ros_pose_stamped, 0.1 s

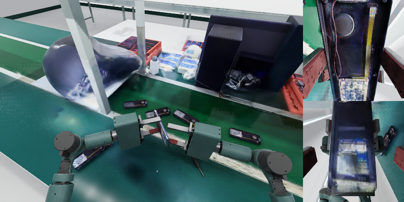R 586 -67 186, 31 95 -2, 0 -2 -100, 79. L 621 -18 188, 30 -95 0, 1 1 100, 55. Base. Camera 302 -3 620, 72 1 -69, 1 -100 0
right_pose: {position: {x: 0.5855, y: -0.0669, z: 0.1860}, orientation: {x: -0.705, y: 0.111, z: -0.110, w: 0.692}}
right_gripper: {position: 0.0786}
left_pose: {position: {x: 0.6210, y: -0.0184, z: 0.1882}, orientation: {x: 0.697, y: 0.111, z: 0.104, w: 0.700}}
left_gripper: {position: 0.0547}
base: {forward: 0.0000, left: 0.0000, turn_left: 0.000}

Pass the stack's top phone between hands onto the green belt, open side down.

right_pose: {position: {x: 0.5883, y: -0.0518, z: 0.1879}, orientation: {x: -0.699, y: 0.113, z: -0.105, w: 0.698}}
right_gripper: {position: 0.0719}
left_pose: {position: {x: 0.6211, y: -0.0182, z: 0.1881}, orientation: {x: 0.698, y: 0.111, z: 0.104, w: 0.700}}
left_gripper: {position: 0.0142}
base: {forward: 0.0000, left: 0.0000, turn_left: 0.001}
